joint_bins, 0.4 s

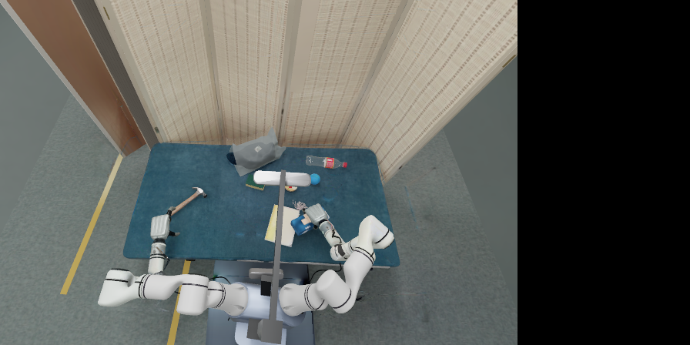R joints 53 -71 -13 -106 -46 63 -39, 382 -239 92, -15 27 -95, 86 52 1, 70, tips -39 84 130, -53 144 138, -39 80 76, -54 83 61, -64 75 55. L joints -5 -64 -4 -99 77 84 5, 324 417 192, 51 -40 -77, 86 21 46, 105, tips -2 57 150, 11 154 149, 18 84 88, 28 75 77, 50 74 67. Camera -84 33 1412, 49 0 -87, 2 -100 1

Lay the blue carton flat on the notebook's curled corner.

130 131 116 158 50 108 171 121 128 128 128 128 128 128 128 128 128 128 128 128 128 128 128 128 128 128 128 128 128 128 255 128 128 128 128 128 128 128 128 128 128 128 128 128 128 128
